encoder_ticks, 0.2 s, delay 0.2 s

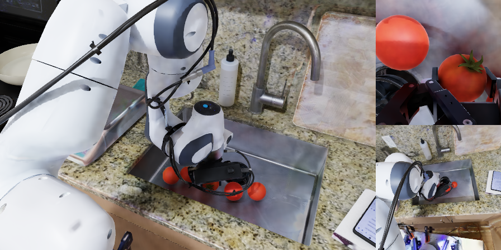R joints 1 41 0 -132 16 181 -53, 515 -18 25, 13 -2 -99, -63 77 -10, 57. Camera -92 -307 825, 66 41 -63, 53 -85 0
2061,2519,2050,548,2231,4104,1443,57

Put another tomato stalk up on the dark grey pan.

2094,2328,2029,463,2250,3990,1494,17
